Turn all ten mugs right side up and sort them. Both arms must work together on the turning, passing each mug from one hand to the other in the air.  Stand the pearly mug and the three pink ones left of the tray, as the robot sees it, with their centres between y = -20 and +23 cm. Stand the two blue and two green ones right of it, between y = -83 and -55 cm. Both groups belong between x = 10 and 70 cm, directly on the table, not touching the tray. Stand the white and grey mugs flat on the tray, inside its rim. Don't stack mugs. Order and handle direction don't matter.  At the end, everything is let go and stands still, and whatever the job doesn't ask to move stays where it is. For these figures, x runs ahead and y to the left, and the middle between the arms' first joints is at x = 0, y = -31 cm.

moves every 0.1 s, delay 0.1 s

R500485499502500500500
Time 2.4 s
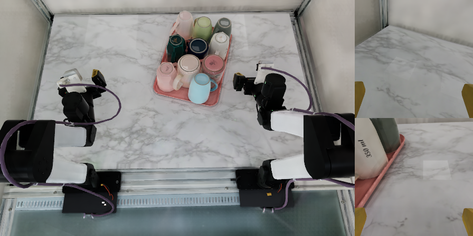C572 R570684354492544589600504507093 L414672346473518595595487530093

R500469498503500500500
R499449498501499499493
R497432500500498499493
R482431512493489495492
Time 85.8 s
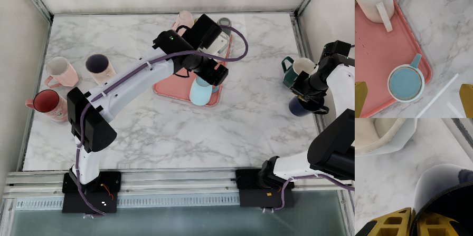C572 R608680329509598517579504438005 L528655341543585531572489431088

R496524482493503502495 L483542497495498515500
R497516484494503502495 L484542497495498514500
R496513484494503502495 L484541497494497514500
R496512483494503502495 L484541497494497514500
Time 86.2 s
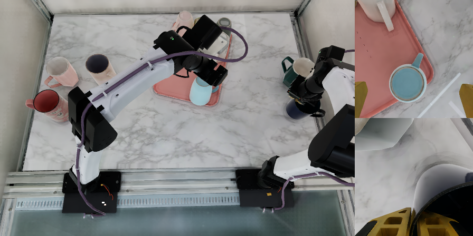C572 R608684328509598516579503438005 L527656341542585531572490431088

R495512482493503502495 L485537496494498512500
R495513482493503503495 L487527494495498510500
R495513482493503503495 L491513495497499506500
R495511484494503503495 L496501498
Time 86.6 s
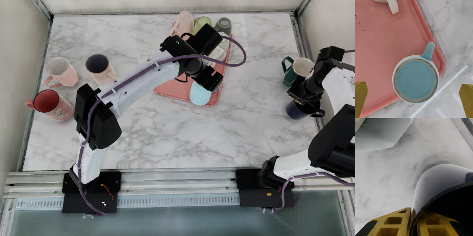C572 R608685328509598515578502438005 L524666340532591528574495433088

R497507488495503502495 L499498499
R497505489496502502495 L500497499
R497505490496502502495 L501497500
R498505491496502501495 L501497500
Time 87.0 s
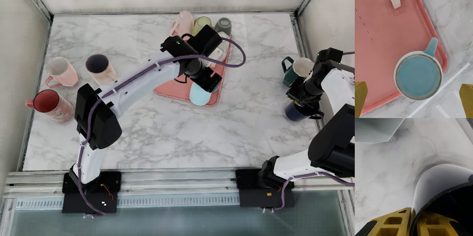C572 R608686327509599514578502438005 L523667340530591527574496433088

R498505491496502501495 L501497500
R497505491496501501495 L502497500
R497505491496501501495 L501497500
R497505491497501501495 L501497500
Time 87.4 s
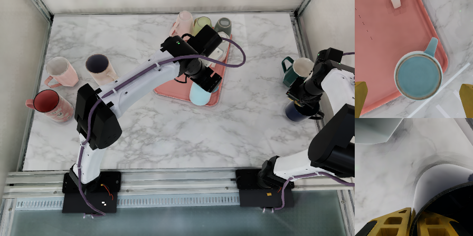C572 R608686327509599514577502437005 L523667340530591527574496433088

R497505492497500501495 L501497500
R497505492497500502495 L501497500
R497505492497500502495 L501497500
R497505492497500502495 L501497500
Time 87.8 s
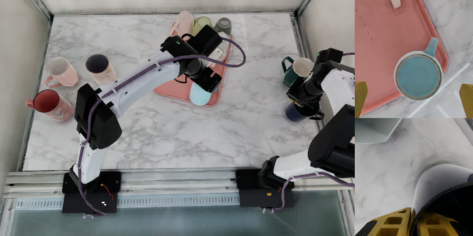C572 R608686327509599514577502436005 L523667340530591527574496433088

R497505493497500502495 L501497500
R497505492496500502495 L501497500
R497505493497500502495 L501497500
R497505493497500502495 L501497500
R497505493497500502495 L501497501
R498503496498500501495 L504496499498500495500
R500500500500500500495 L506495497496500492500
R500500499500500500534 L505500496492499489500
R500500499500500500534 L502505497489497487500
R499500501501500501524 L503511500491497488500
R499496507503499501500 L505510507496497490500
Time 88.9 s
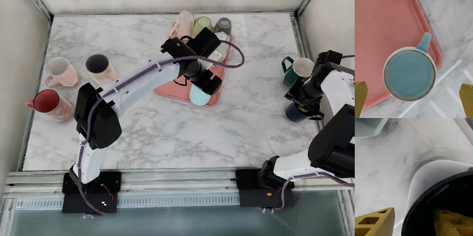C572 R609687324510599511576500435037 L524671337534592520574487434088

R499495509503499501500 L510513507500498491500
R499495508503499501500 L514518505501499492500
R499495508503499501500 L512522502500499494500
R499495508503499501500 L511521502500499495500
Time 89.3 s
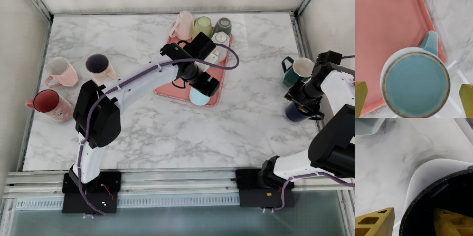C572 R609687324510599511576500435037 L524677338536591518575483436088

R499495508503499500500 L510515502500499496500
R499495507503499500500 L508514500499500497500
R499497506 L507511500
R499498504 L505512500
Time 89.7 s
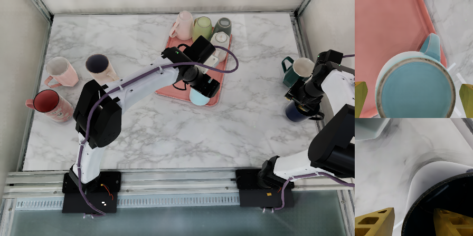C572 R609686325510599512576500435037 L525679338538591519575482436088

R499498504 L504512500
R499499503 L504512499
R500499502 L504512499
L504512499
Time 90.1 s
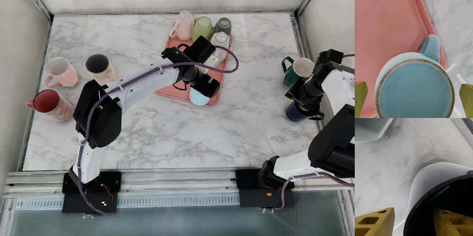C572 R609686325510599513576501435037 L525679338538590520575482436088

L503511499
L503509500
L501507500
L500504500
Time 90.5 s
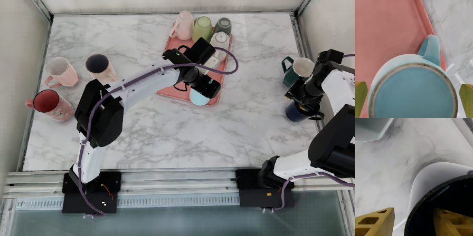C572 R609686325510599513576501435037 L526682338539590518575480437088

hold
hold
hold
R499492499 L499499500500500500460
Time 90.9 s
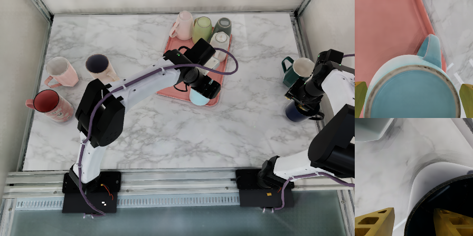C572 R609686325510599513576501435037 L526682338540590518575480437088

R499485498 L499500500500500500460
R496466497501500501500 L500499500500500500460
R493449495502499502500 L500500500500500500460
R479440496508496508500 L500499500500500500460
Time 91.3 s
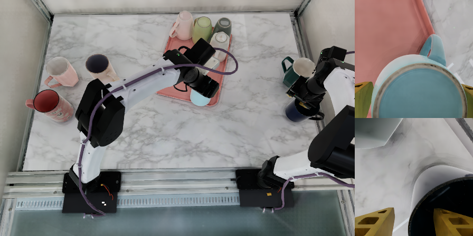C572 R609681327510598515576502435037 L526682338539590518575480437076

R466440495513493513500
R448446494518488521500 L498490498
R437448497522484526500 L497481497
R432447501525481529500 L497460496498497497490
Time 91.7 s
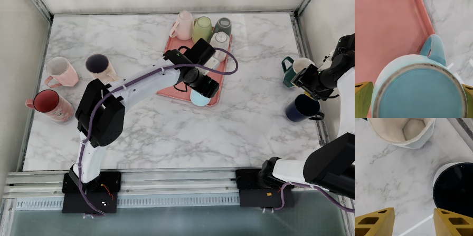C572 R601662329499594533578521442037 L526682338539590518575480437076

R430445504528480530500 L497439495496495493490
R431442507530480531500 L502422503491487482490
R431438508532480531500 L510408513489481471490
R431435509534479530500 L506400522485475463490
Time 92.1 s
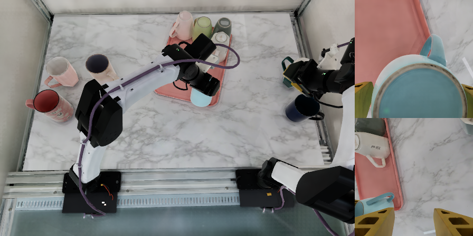C572 R584646329468578554575555464037 L526677337542590513578472444076

R432433511535479530500 L501391526483472459490
R434432511536480530500 L497381524482473457490
R437429512537480530500 L499371523483476454490
R439431513536481531500 L498364519484480453490
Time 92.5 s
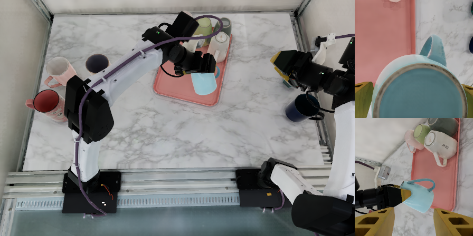C572 R565628332440545566560580499037 L522663345560580509579442480076

R442431515535482531500 L495362515484483453490
R445435512533484530500 L488364509485487456490
R444436508532485530500 L483366504486491458490
R444447507526486526500 L482378500491494464490
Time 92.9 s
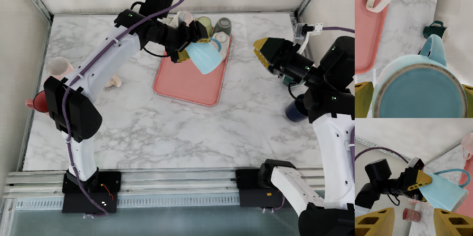C572 R548615336423510563535590528037 L518642354580559510557420517076

R446460510520488522500 L482390497495497469490
R463474509513494516500 L488409494502500476490
R484484508508500510500 L492423491507502482490
R498488505506504506500 L496431489511503486490
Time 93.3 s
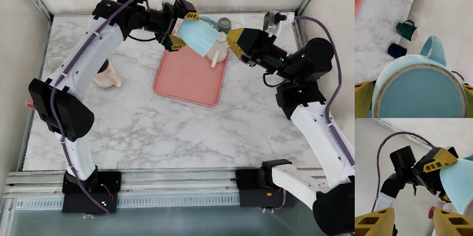C572 R530608337413488548512589544037 L512629358589544511538415537076

R502494506504504504500 L498434488513503488490
R503499507502504503500 L498434489515503488490
R503501506501504503500 L497435489515503488490
R503502506501504502500 L497435489516503489490
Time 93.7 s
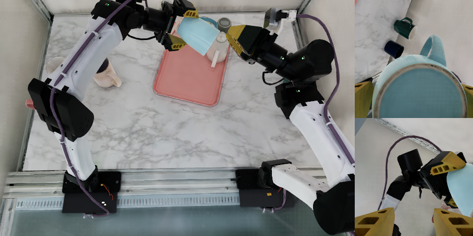C572 R530605337414484548509588547037 L512628358590543510536416540076

R503502506501504502500 L497436489516504489490
R502503505501503501500 L497440490516503490490
R501503504 L497452491513502492490
R500502502 L497472495508501495490
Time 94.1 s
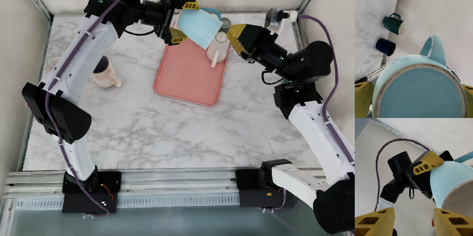C572 R531605338415482550510588547037 L512616356593535512531410531076

L499493500
L501510505
L501517507496498503490
L501517506496499503490
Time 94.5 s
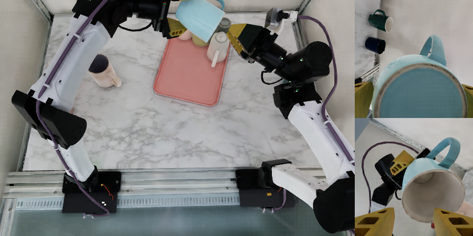C572 R531605338416482551510587547037 L512607354595529512526406523076

L501516506496499503490
L501516506496499503490
L501516506497499503490
L501515505497499503490
L500511504498499502490
L499507502
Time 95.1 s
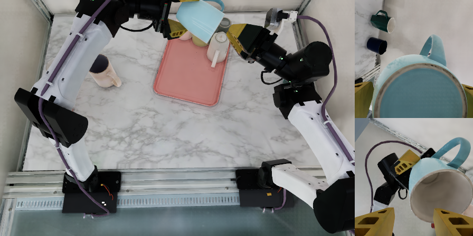C572 R531605338416482551510587547037 L512610355594531512527407525076

L499503500
L500503500
L500502499
L500502499
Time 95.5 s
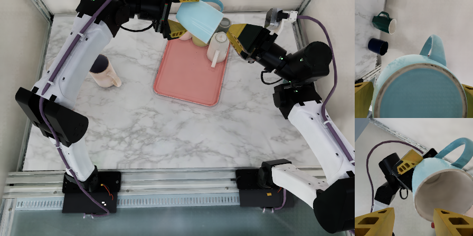C572 R531605338416482551510587547037 L512611355594531513527407526076

L500502499
L500502499
hold
hold
L500498499
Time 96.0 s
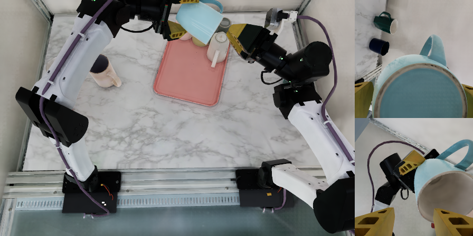C572 R531605338416482551510587547037 L512612355594532512528408526076

L500498499
L500498499
R491498507501502500500 L500498499
R481496515502503501500 L500498499
R470496522501503501500 L500498499
R467491527503504501500 L500498499
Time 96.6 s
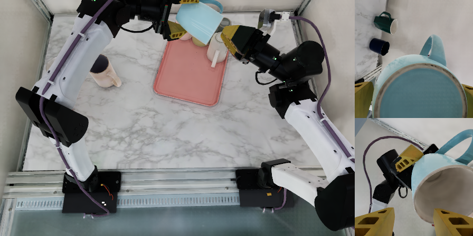C572 R525608339414483549509589546037 L512612355594532512528408526076

R474485522505504501500 L500498499
R481485517505504501500 L500497499
R493485512505505501500 L500497499
R499484509505505501500 L500497499
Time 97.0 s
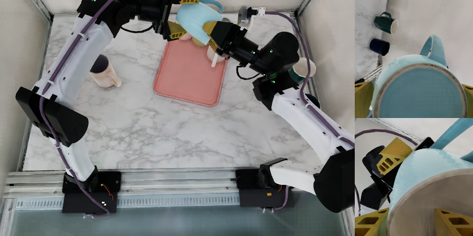C572 R515610344414485548509589544038 L512612355594532513528408526076

R503485507504504501500 L500497499
R503485506504503501500 L500497499
R503485506504503501462 L500497498
R503485506504503501462 L500497499
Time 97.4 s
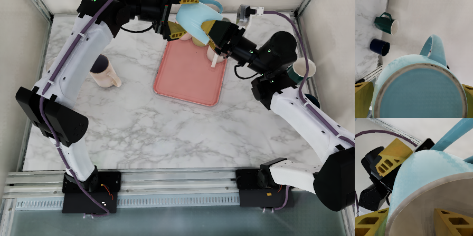C572 R515609344414484548510588546028 L512613356594533513529408527076

R504492507502503501482 L501495496
R505499508496504502493 L501492499504502499490
R505499508495503503493 L502492499504502498490
R505499507495503503493 L502492499504502498490
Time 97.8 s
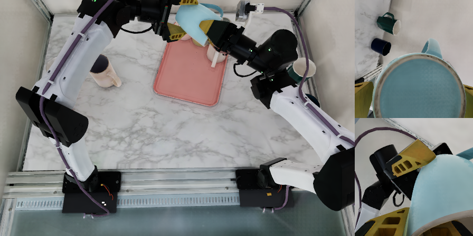C572 R513607344413482547510585552008 L511614356593534513529409530075

R505499507495503503493 L502492499504502498518
R505499506495503503493 L502492499504502498518
R505499506496503503493 L502492499504502498517
R498494495504499499494 L500499500
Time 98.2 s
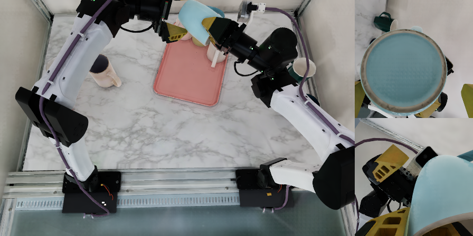C572 R516608347417484553510590542007 L512612355594532512528407525092

R494492490508496497494 L499502501497498501500
R493492488509495497494 L498503501496497501500
R500486479511494498494 L496503501496498502500
R508480471512494498494 L493502500496499502500
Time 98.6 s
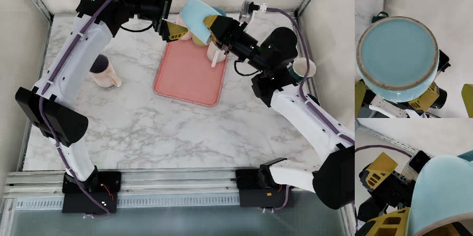C572 R516609349418485555510591540007 L512611355594531512527407523092

R517488484506498495494 L483499500496500502500
R523498499499503492494 L472500502495500502500
R526502525493511484494 L460506507493499503500
R527496544489517477494 L454512509490499505500
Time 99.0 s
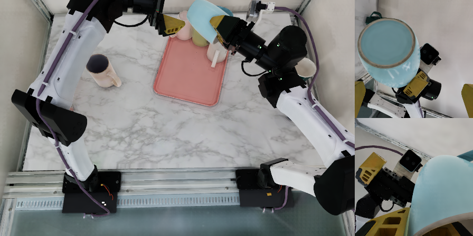C572 R521609349418490557516591538007 L507604356596527512524405518093

R532495551489518470494 L458515507489500505500
R539510554487520464494 L463519507488501505500
R548540545481518459494 L472535510485501506500
R552564535475516456494 L478546514482500507500
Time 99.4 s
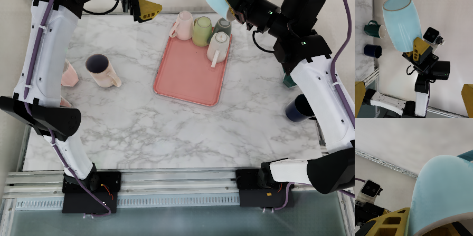C572 R530603366430516570544587524007 L493594358596524516522403510093

R557579518471510454494 L486550514481499507500
R559582504469505453494 L492546512482499506500
R561581488468498454494 L496541508483499505500
R562581477467493455494 L498538507484500505500
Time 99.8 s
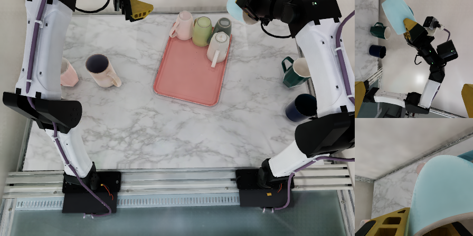C572 R546624376456560567578562495007 L489597360595526516524404513093

R562583464465487458494 L498537507485499504500
R562584456463483460494 L498537507485499504500
R557585456465481466494 L498539507484499505500
R552583460468480471494 L498535507485499504500
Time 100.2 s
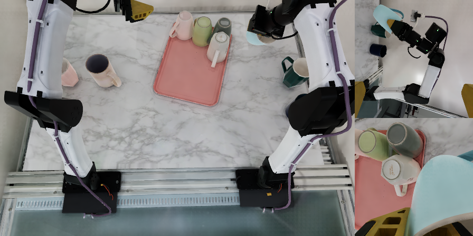C572 R563648370482590539596524488007 L489598360595527515525404514093

R537579467475484480494 L498532506486499504500
R526579470479488487494 L499526505489499503500
R514565476485492493494 L499517501492499503500
R508549485491495496494 L499509499496499502500
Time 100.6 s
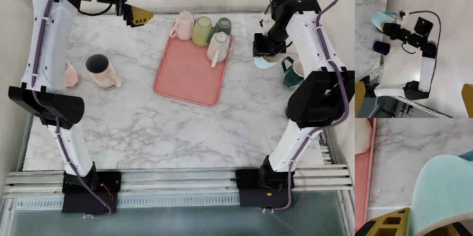C572 R574671362496599514600504499007 L488604362595530513527406523093

R506530490495497497494 L500505500
R506519490496498497494 L500503501
R505514489495499497494
R505512487494500498494
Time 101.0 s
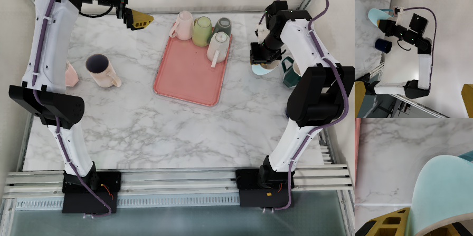C572 R574679361497599512600503502007 L488606362594531512527408527093

R505511486494500498494
R505511485494500498494 L500498500
R505511485494500498494 L500497500
R505511485493500498494 L500496499
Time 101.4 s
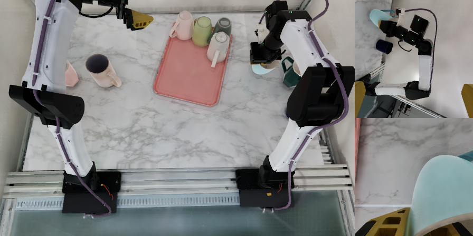C572 R574679361497599513600503502007 L488607362594532512528408527093

R504508487494500498494 L500496499
R503504490496500499494 L500496499
R502504491496500499494 L500496499
R501503493497500500494 L500496499
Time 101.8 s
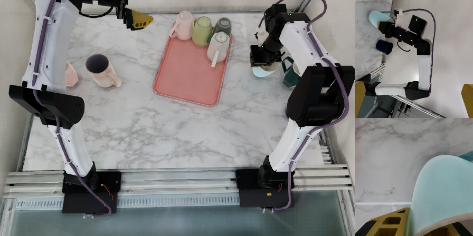C572 R575681360498599510600501502007 L488607362594532512528408527093

R500500496 L500496499
R500500497 L500496499
R499500497 L500497499
R499500498 L501497499
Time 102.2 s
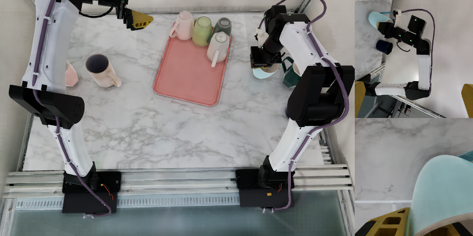C572 R576682359499600509600501502007 L488607362594532512528408527093

L501497499
L500497499
L500497500
L500497500
R500500500500500500532 L500497499
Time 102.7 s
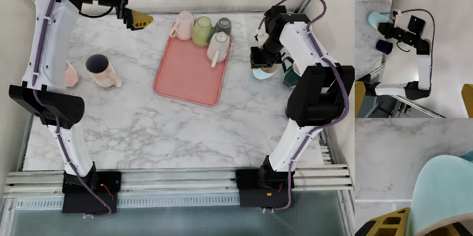C572 R576682358499600508600501502007 L488607362594532512528408527093

R500499500500500500532 L500497500
R499499500500500500523 L500497500
L500497499
L500497499
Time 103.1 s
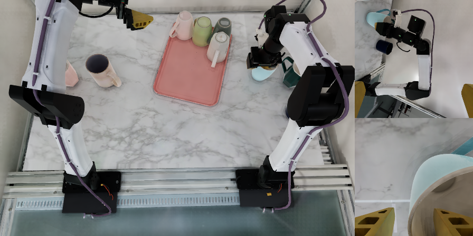C572 R576682358499600508600501502037 L488607362594532513528408527093

L500497499
R499491497 L500498499
R499483496498500500500 L500498499
R497460497499499501500 L500498499
R496439501501498502500 L500498499
R483443523509491506500
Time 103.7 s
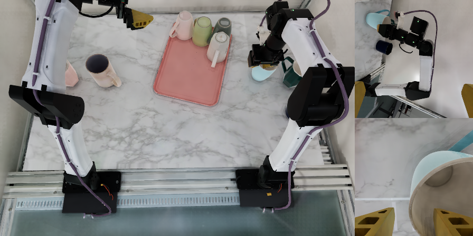C572 R576675359499600508600501502037 L488607362594532513528408526093

R471459540514485509500
R452489557518475512515
R435511571521468515515
R421516577526462516523
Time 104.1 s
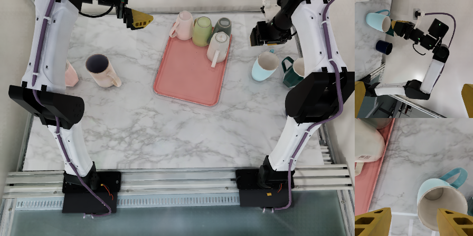C572 R571660370493597524599504514048 L488607362594532513528408526093

R414507584533460518515
R414494581538460517523
R414486577540460517516
R423493563535466514509
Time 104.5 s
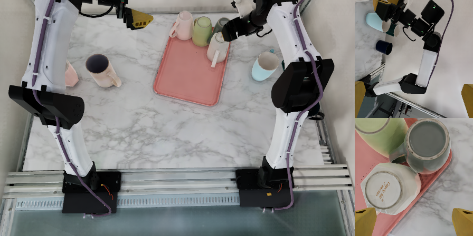C572 R550667388470588536587510549077 L488607362594532513528408526093

R431502551529472512500
R450507534519480509500
R465506524513487507500
R477499517510491506500
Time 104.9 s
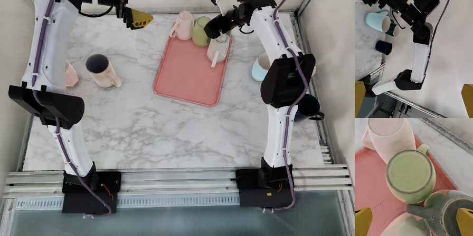C572 R534671399455578543573504568082 L488606362594532513528407526093

R482493515509494506500
R483494513508494505500
R483494512507495505500
R483495512507495505500
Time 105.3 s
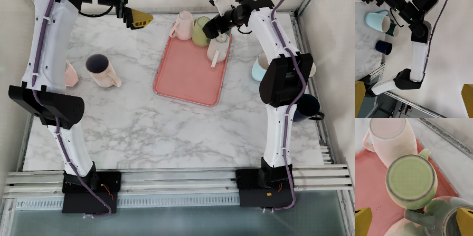C572 R534671400454577544571503570082 L488606362594532513528407526093

R483495512507495505500
R485496510506495505500
R489496508505496504500
R494495505504498502500
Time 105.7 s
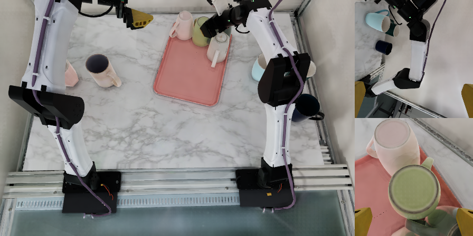C572 R530671402450574545569503572082 L488606362594532513528407526093

R498495504
R500497502
hold
hold
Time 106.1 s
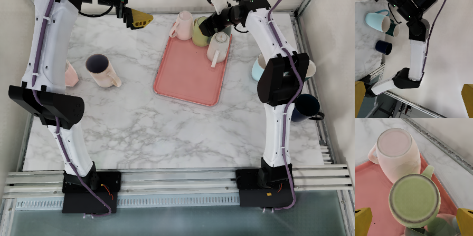C572 R529670403448572546568502573082 L488606362594532513528407526093

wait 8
R499497501
R498493503
R495498506
R494511506498501500500
R493530505496501499500
